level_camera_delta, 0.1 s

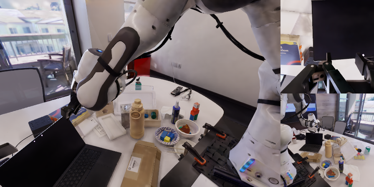R -309 387 498, -50 86 11, -31 -6 -95, 46. Camera 667, 1 48 88, 100 -1 0

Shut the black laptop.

R445515479503498499499
